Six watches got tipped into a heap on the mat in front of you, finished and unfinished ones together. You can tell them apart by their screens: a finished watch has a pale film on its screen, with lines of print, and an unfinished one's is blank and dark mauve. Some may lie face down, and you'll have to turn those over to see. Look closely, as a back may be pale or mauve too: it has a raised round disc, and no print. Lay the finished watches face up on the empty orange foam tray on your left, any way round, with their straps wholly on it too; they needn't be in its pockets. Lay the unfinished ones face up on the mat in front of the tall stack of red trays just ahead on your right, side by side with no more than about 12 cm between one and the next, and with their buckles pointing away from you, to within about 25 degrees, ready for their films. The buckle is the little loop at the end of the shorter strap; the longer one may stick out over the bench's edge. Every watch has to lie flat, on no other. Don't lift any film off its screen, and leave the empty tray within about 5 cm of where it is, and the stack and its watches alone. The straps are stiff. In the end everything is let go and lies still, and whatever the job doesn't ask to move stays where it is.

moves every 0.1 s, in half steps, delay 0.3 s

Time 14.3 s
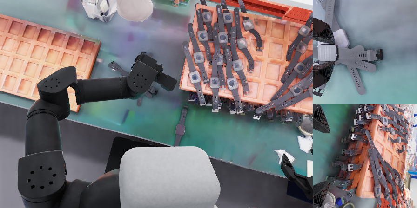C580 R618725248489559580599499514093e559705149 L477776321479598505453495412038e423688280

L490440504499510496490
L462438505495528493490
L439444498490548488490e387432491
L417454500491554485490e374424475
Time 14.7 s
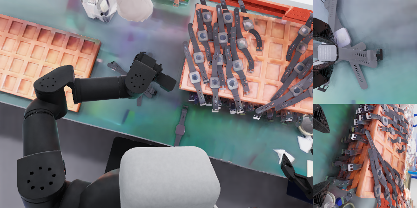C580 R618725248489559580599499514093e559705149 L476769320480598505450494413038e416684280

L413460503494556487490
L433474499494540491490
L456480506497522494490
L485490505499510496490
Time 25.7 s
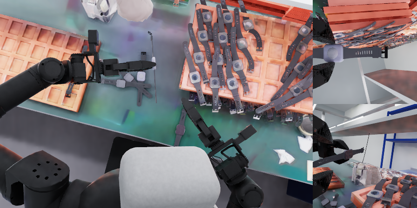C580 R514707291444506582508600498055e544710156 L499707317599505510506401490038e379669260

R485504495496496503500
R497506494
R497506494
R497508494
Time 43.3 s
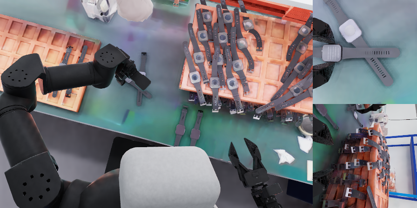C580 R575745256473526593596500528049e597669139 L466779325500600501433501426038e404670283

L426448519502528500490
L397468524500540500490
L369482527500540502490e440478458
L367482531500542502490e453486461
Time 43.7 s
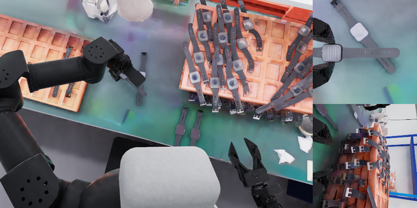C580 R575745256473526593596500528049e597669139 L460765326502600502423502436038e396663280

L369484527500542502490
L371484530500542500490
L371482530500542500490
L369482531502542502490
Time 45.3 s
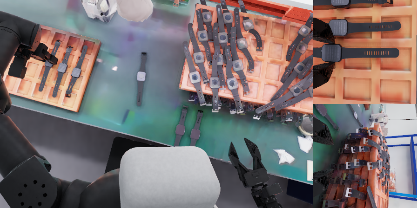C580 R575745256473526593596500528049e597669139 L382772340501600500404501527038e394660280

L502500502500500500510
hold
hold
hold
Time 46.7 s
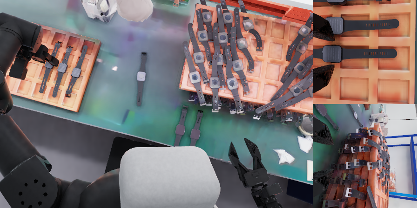C580 R575745256473526593596500528049e597669139 L381771340500600499404500527048e393659279

L612466493504496497500
L627486486504496497500
L625498484504494499500
L625502482502496500500
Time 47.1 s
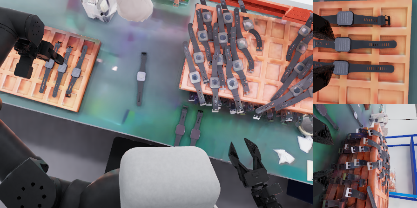C580 R575745256473526593596500528049e597669139 L397761338500600500403500524048e389655277

L627502482502496500500
L631504481504496499500
L630504479502496500500
L632504477502496500500e531538515
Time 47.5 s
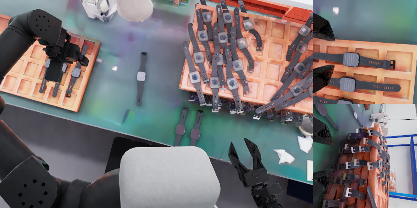C580 R575745256473526593596500528049e597669139 L423760335499600502402499519048e391658277

L632504479502496500500e537544516
L634508475502494498500
L632512479502494498500
L624526479502496500500
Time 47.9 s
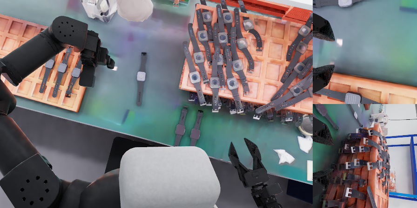C580 R575745256473526593596500528049e597669139 L449761331498600504401498514048e397664280

L618536480502496500500
L586534481
L553526489500498500500e539532501
L520512499e518522497
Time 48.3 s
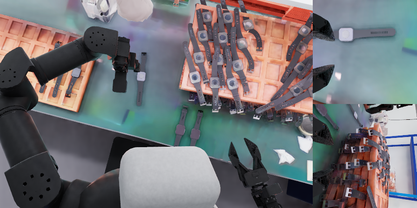C580 R575745256473526593596500528049e597669139 L475765328499600507400498509048e408671284

L510504498
hold
hold
hold
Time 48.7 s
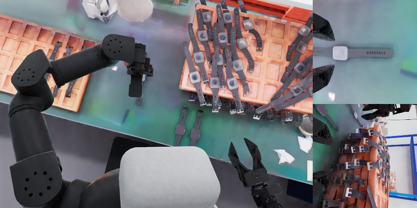C580 R575745256473526593596500528049e597669139 L482768326499600506400498509048e414676285

hold
L497520505496502499500
L497542507489506498500
L495558505490504500500
L497560507494502499500
L498546500
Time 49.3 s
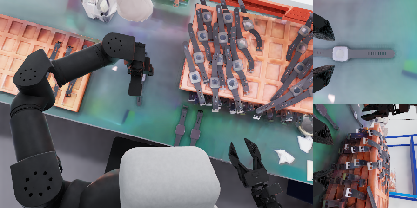C580 R575745256473526593596500528049e597669139 L482773327500600502401500511048e417677285

L495530497
L500514498500500502460
L500504498500500502460
L498502498500500500462
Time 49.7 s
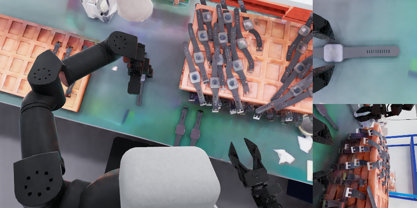C580 R575745256473526593596500528049e597669139 L482782328501600500401501512048e422679286

L496502499498500500464
L496502499498500500464
L496502499500500500464
L498502498
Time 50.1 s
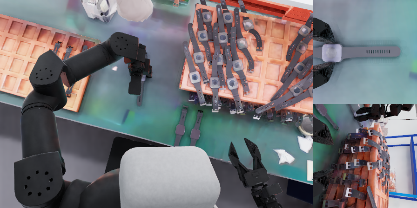C580 R575745256473526593596500528049e597669139 L482782328501600500401501511038e423679286

hold
hold
hold
hold
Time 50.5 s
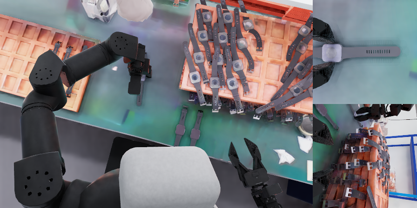C580 R575745256473526593596500528049e597669139 L482782328501600500401501511038e423679286

R485486505498502513500 L498494498
R469474511496502525500 L498486498
R434450519492500546500 L502456500
R411432528487502565500 L507428505
R396418532484500574505 L516402507504498487490
R394418533485498576505e512492510 L519392503504494477490
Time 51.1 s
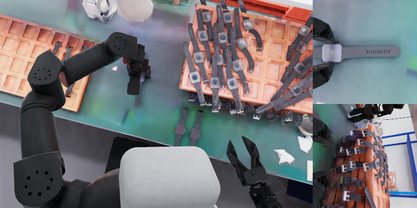C580 R570740258471524593595520525049e599667140 L480780326499600499401500512038e420678286

R394414533484496574500e506504509 L523380494502490455490
R401410535482498574500 L531372489503486437490
R398420546482496574500 L526370485502482431490e382482427
R395434553480494572500 L528372477500484427490e397486422
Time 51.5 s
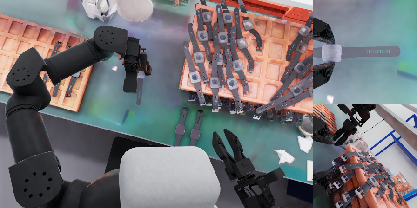C580 R549724265460516590569570518053e603666144 L485759325518598500402518508038e407673282

R394448567480492572500 L528372477497484425490
R396456577480492572500e436636540 L525372479495486426490
R400462580479492569500e419636550 L523378480492488430490
R404464581479492567500 L521386478490490433490
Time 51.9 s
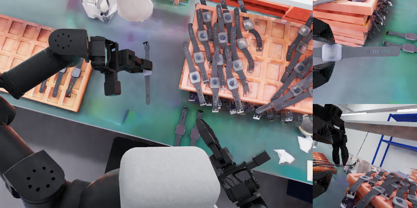C580 R527712276450507586521598504054e600679150 L492732320567574504426567496038e387668270

R427474559486492549500 L517416483493494450490
R450480539491494532500 L510448486497498470490
R477494518495496515500 L507470493499500484490
R491496506 L502488498
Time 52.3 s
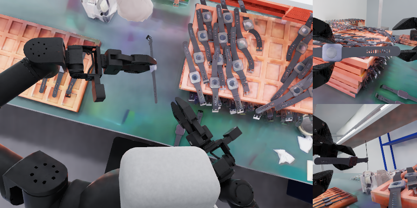C580 R509706290444496583476597489054e588700159 L497710317593536507465593487038e378664261

L500492502
L500492502
L501492504
L501492504
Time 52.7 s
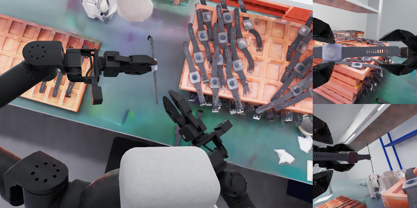C580 R506706292443494582471595487054e584705163 L498707315595530506471595487038e377664260

L502494502
L502496502
hold
hold
hold
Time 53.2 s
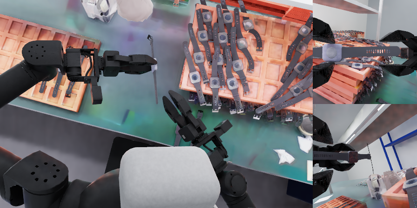C580 R505706292443494582470595487054e583706163 L498707316595530507471595487038e377664260

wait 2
R487496508500500500494
R477492518500500500494
R464486528500502502489
R455484534500502502492
R464488527500500502489
R479494520500500500492
R492500512500500498460
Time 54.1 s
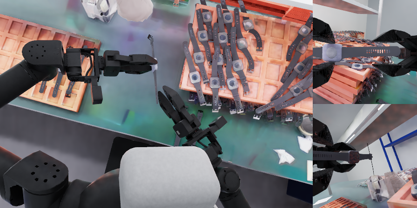C580 R498704297444494583469594487044e578709167 L498707316595530507471595487038e377664260

R497500505500500500463
R502502502500500500475
R502502500500500500481
R502500500500500500481
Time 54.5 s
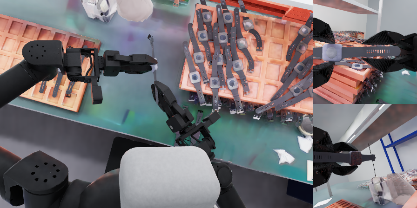C580 R496703300444493582469594487020e574712170 L498706316595529507472595487038e377664260

R502500500500500500481
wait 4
L500500498500500500517
L500500498500500500517
L498500500500500500515
L500502500500500500507
hold
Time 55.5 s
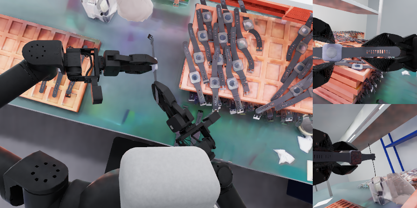C580 R496703300444493582469594487020e574712170 L498706316595529507472595487047e377664260

hold
hold
hold
R508506497499500496490 L492498499
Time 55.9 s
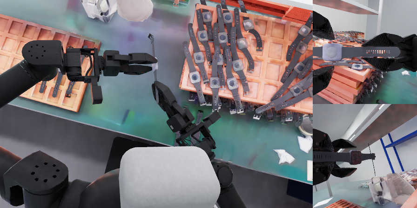C580 R496703300444493582469594487020e576711170 L498706316595529507472595487054e377664260

R517512493499500494490 L484494499
R526530465501496471490 L458490501
R528544436504494451490 L440484504
R523554411505486436490 L422484518
R516560396504480428490 L414482521
R518562391506474428490e581414466 L431486524
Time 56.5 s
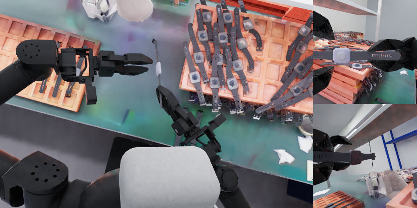C580 R501708293442504581489599488020e584705166 L491705315595529506472595487054e375661258

R515562390506468430490e575410479 L452490518
R534568403509472434490 L477494508
R546566413512474441490 L491496506
R569574429515480445490 L498496502
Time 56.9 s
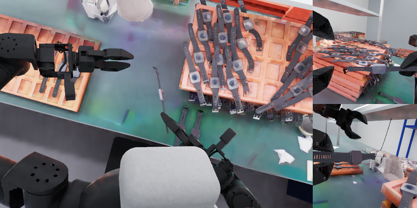C580 R504722271437533571543590496020e600689160 L478702318595529506472595487054e373657255

R586578445517486448490 L498496502
R594584445518488450490 L500496502
R594586443516488451490
R593588441513488449490e517456513
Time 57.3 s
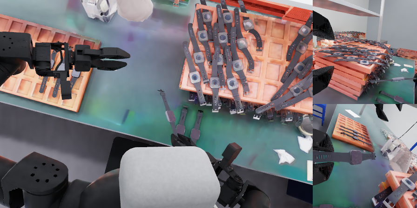C580 R519736258446549568576564515020e613670161 L476702319595529507472595487054e372656255

R598586446513488449490e509472505
R591584452510496452490
R582582457508504454490
R550574473506534466490
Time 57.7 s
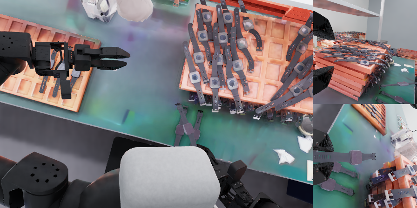C580 R538752247459557571591529529020e616661161 L476702319595529507472595487054e372656255

R526570487506558479490
R500560502513564492490
R498560511517562495490
R496554513512544500490
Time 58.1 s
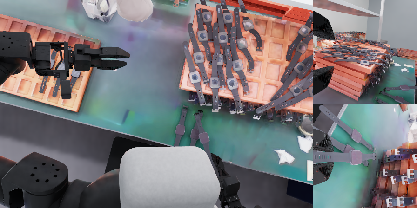C580 R551768241492561579600502509020e602670148 L476702319595529507472595487054e372656255

R496546513506524501490e410554493
R506526513504512497490e451528498
R505516503
R505506503502502500520
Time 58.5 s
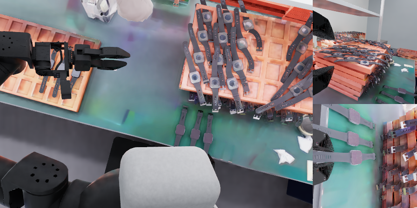C580 R550778243519553582597501478020e577686136 L477702319595529507472595487054e372656255

R501502504500500500520
R501500504500500500517
R500498502500500500507
hold
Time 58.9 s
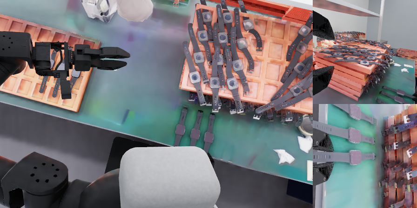C580 R550781243520553582597500476032e572689136 L477702319595529507472595487054e372656255

hold
hold
hold
hold
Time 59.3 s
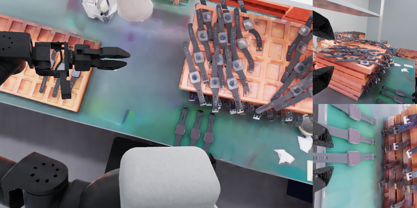C580 R550780243520553582597500476038e573689136 L477702319595529507472595487054e372656255

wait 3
R500490500
R500480498
R504454499502494500500
R509436503502488500500
R521422515506476499500
R529414525510464500500
R526434524510470498500e576440517
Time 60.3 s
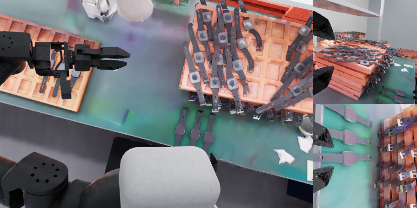C580 R551772244517553583598500480038e580683136 L477702319595529507472595487054e372656255

R519456515508480497500e541460511
R509482505502492500500
R504494501
hold
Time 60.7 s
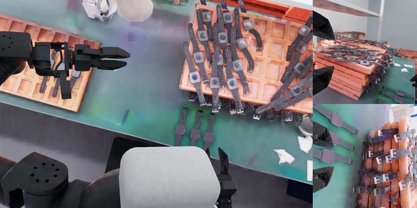C580 R556759248500547588600500500038e594673139 L477702319595529507472595487054e372656255

hold
hold
hold
hold
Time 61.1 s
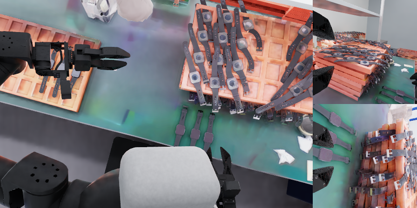C580 R557758249499547588600500501038e596671139 L477702319595529507472595487054e372656255

hold
hold
hold
hold
